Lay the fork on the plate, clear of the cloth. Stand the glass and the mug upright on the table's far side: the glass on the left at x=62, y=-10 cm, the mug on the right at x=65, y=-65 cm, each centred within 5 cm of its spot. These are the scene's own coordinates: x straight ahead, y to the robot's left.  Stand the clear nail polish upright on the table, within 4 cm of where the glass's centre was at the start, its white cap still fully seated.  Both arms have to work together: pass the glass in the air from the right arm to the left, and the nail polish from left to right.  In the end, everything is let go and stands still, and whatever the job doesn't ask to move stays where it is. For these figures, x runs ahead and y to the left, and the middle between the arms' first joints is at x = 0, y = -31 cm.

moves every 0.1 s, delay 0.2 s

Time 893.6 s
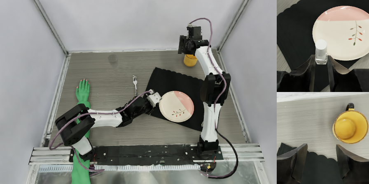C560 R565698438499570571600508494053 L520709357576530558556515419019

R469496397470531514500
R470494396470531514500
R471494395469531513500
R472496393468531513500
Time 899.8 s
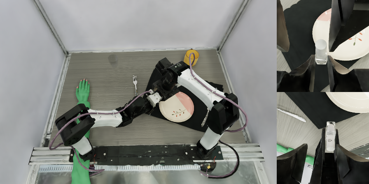C560 R520701360487598514556519420053 L520709357576530558556515419019

R509506487493501496500
R509506487493501496500
R509506487493501496500
R509506488494501496500
R507505490495501496500
R505503493496501497500
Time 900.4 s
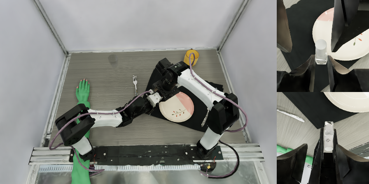C560 R521701358488599512556516419053 L520709357576530558556515419019

R503502496
R502501498
R502501499
hold
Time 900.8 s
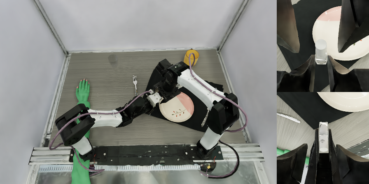C560 R522702357490599510556514418053 L520709357576530558556515419019

hold
hold
R501501500500500499460
R501501500500500499460
R500501500500500500460
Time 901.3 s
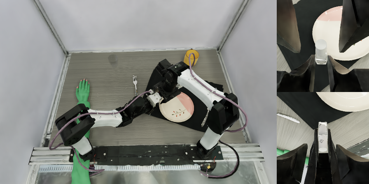C560 R522702357490599509556513418048 L520709357576530558556515419019

R500501501500500500484
R500501501500500500485
R500501500500500500486
R500501500500500500486
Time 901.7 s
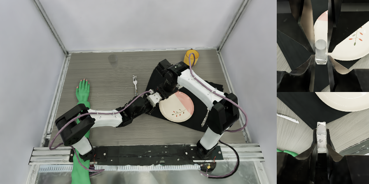C560 R522702357490599509556513418015 L520709357575530558557515419019

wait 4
L500500500500500500540
L500500500500500500540
L500500500500500500538
L500500500500500500505
hold
hold
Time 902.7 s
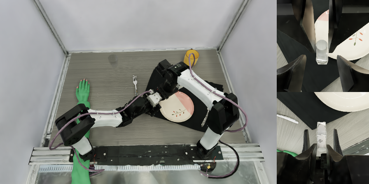C560 R523702356491599508556512418015 L520709357575530558557515419059

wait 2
L494500496
L488500493
R508500499500499500490 L473500487500499500500
R516500497500498499490 L458499482500498500500
R517503485500491498490 L443493492499492498500
R516501476500484498490 L436488504498487497500
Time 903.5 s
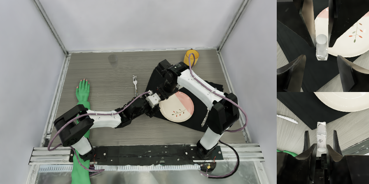C560 R523703356491599508556511418015 L517710355575531558556515419059

R511501461500473498490 L427491521495480498500
R508503451500466497490 L421499527492476500500
R506507442499460496490 L419505527489475502500
R506508439498458495490 L418510525487475502500
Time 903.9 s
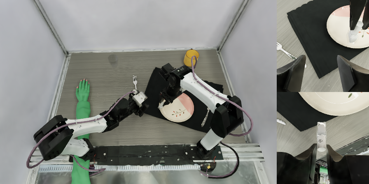C560 R528705349493600504566508425015 L500702357569525568567513427059

R507508445499461495490 L422513521487476503500
R508508450499464495490 L427514518487478502500
R509516461499470496490 L439514513487482502500
R509523471500476497490 L447511511488484501500
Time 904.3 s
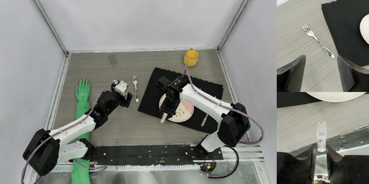C560 R529709328497600499591502459015 L474698369547528584586507450059

R507530485501484498490 L459506509491487500500
R503532496502490499490 L467500508493490499500
R499525504503495501490 L475498505495493499500
R497519506504496501490 L480497504496494499500
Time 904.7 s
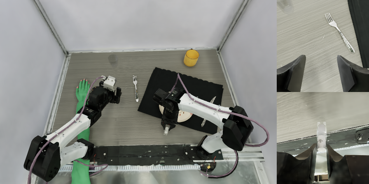C560 R532716320501600495597498475015 L460700373534535587593504462059

R497512506503497501490 L488498501497497499500
R499507505502497500490 L493499499
R500504504502497499490 L495500498
R502504503501497498490 L496500498
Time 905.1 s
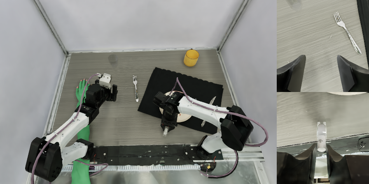C560 R531721320499600497597501477015 L455700375529538588595503467059

R503503502501497498490 L495499498
R503503501501497497490 L495499498
R503503501501498497490 L495499498
R504503501500498497490 L495499499
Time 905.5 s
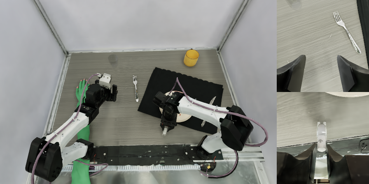C560 R530721320498600498597501477015 L455700374530538588594502467059

R504503501500498497490 L495499499
R504503501500498497490 L495499499
R503503501500498497490 L495499499
R504503501500498497490 L495499499
R504503501501498498490 L496498499
R504503501501498498490 L498498499
R503503501501498498490
R503502502501498498490
R503501502501498498490
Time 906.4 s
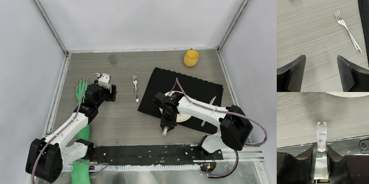C560 R530722320498600498597501477015 L454700374529539588595502468059

R503501502501498498490
R503501502501498498490
R503501502501498498490
R503501502501498498490
R503501502
R502501501
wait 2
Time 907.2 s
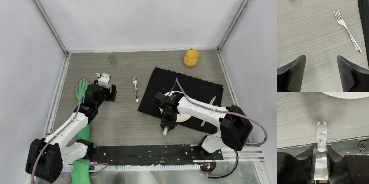C560 R531722321499600499598501478015 L454700374529539588595502468059

hold
hold
R500500500500500500526
R500500500500500500526
R499500500500500500523
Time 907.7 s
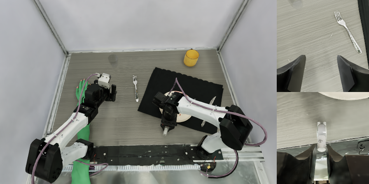C560 R531722321500600499598500479015 L454700374529539588595502468059

hold
hold
hold
hold
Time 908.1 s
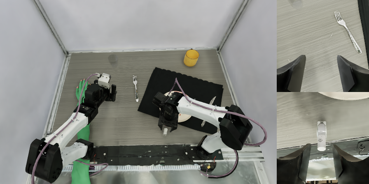C560 R531722321500600499598500479039 L454700374529539588595502468059

R500490501
R500482501
R499466502
R499454503
R495457513502498499500
R492467521504497498500
R485484538507495497500
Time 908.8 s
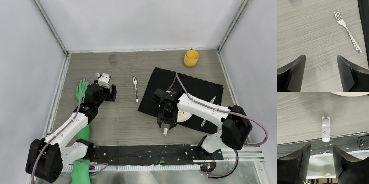C560 R529714323498600501598502479039 L454700374529539588595502468059

R477497552509493495500
R470502567513492496500
R465502577516492497500
R462501583518491499500
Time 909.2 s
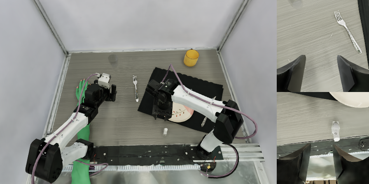C560 R520709336501600507599500486039 L454700374529539588595502468059

R461499586520491500500
R460499587520490500500
R461499587520490500500
R462498585520491500500
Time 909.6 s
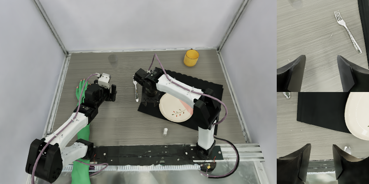C560 R507711359501597522600501495039 L454700374529539588595502468059

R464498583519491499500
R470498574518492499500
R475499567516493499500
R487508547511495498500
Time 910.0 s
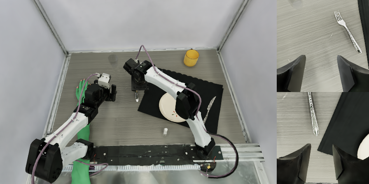C560 R494713380497593537600502503039 L454700374529539588595502468059

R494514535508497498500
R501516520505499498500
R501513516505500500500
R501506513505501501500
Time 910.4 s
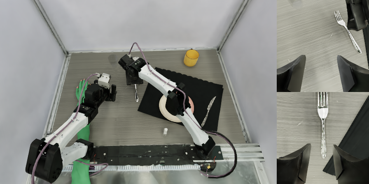C560 R488717393496589544600499510039 L454700374529539588595502468059

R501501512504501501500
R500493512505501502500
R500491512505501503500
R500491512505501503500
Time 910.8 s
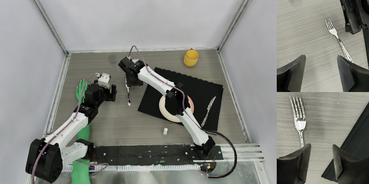C560 R488722393498590544599497511039 L454700374529539588595502468059

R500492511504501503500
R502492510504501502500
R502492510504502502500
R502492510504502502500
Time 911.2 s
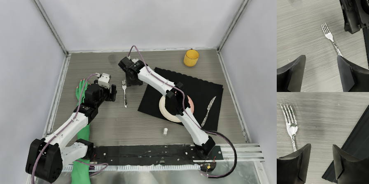C560 R488722394497589545599498511039 L454700374529539588595502468059

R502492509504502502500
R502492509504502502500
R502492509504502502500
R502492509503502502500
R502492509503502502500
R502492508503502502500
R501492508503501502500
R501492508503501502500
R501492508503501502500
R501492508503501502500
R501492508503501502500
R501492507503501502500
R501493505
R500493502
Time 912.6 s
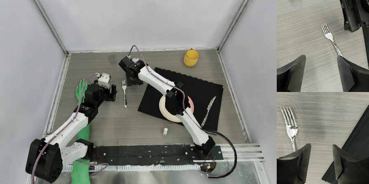C560 R488721395497588547599498510039 L454700374529539588595502468059

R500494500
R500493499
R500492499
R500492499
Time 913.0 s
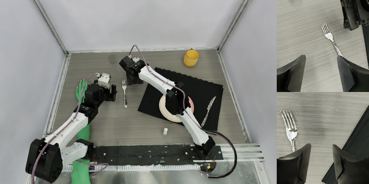C560 R488722396497588548600499510039 L454700374529539588595502468059

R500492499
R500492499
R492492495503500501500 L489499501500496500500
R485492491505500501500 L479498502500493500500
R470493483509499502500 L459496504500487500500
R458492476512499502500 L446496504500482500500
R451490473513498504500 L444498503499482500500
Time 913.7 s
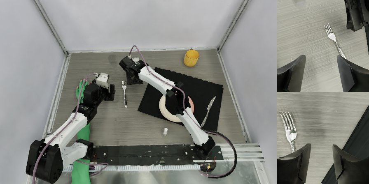C560 R488722397498587549600497509039 L450699375525538589596502472059

R452484477514499505500 L450500502498484500500
R466485487512502505500 L465503500497488500500
R479487493509503505500 L476504500497492500500
R491489501506505504500 L489502500498496500500
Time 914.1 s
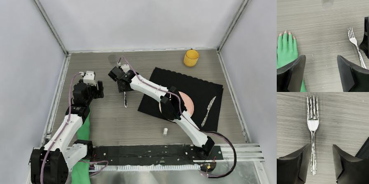C560 R474723387494582557599496516039 L433696376507536593600502492059

R496491502504504503500 L495502500
R497492500503503502500 L499502500
R496493499502502502500 L500502500
R496493498502502503500 L500502500
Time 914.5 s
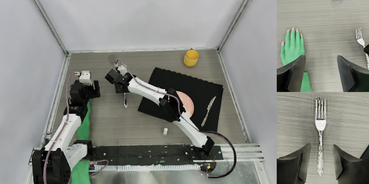C560 R471722387494579561599497514039 L429697376503537593600502497059

R495493498501502503500 L500502500
R495494498501501503500 L500502500
R496494498 L500503500
R496494498 L500502500
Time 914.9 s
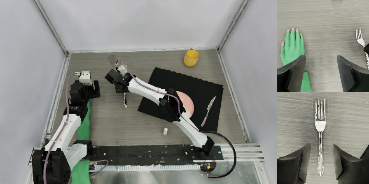C560 R471722387494578562599497513039 L429697376503537593600502497059

R496494497 L500502500
R496494497 L500503500
R497494497 L500502500
R497494498 L500503500
R497494498 L500503500
R497494497 L500502500
R497494497 L500502500
R497494497 L500502500
R497494498 L500502500
R498494498 L500502500
R497494498 L500502500
R497494497
R497494497
R497494497
R497494498
R497494498
R498494498
R498494498
R498494498
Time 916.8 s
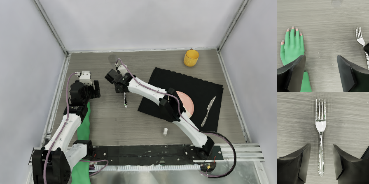C560 R471722387494578562599498512039 L429697376503538592600501497059

R498497498
R499500498
R499503498
R499505497
R498502498
R497500498502501502500
R497500499502501503500
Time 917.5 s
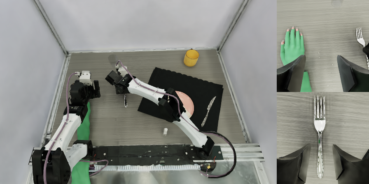C560 R471726387495579561599497512039 L429697376502538592600501497059

R497499498502500503500
R497499498502500503500
R496495498502500503500
R494492500502500503500
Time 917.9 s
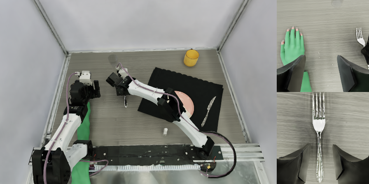C560 R472730386496579561599496512039 L429697376502538592600501497059

R494492500503500503500
R495495499502500503500
R496499499502500503500
R497500498
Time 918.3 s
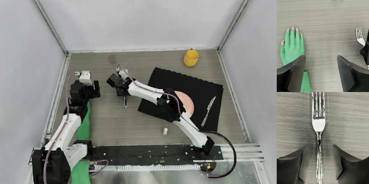C560 R472731387495579561599497512039 L429697376502538592600501497059

R497500498
R496499499
R496500499
R497503498
